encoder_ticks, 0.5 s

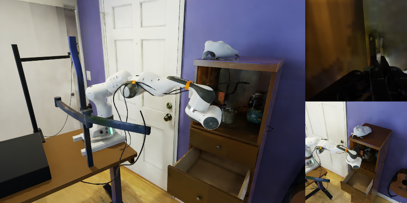R joints -74 62 4 -50 83 80 75, 603 494 -265, -50 86 2, 86 50 -9, 6. Camera 1202 -466 77, -75 58 -31, 61 79 0
1208,2754,2099,1483,2992,2954,2896,6

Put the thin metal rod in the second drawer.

1193,2750,2088,1471,2976,2928,2888,0
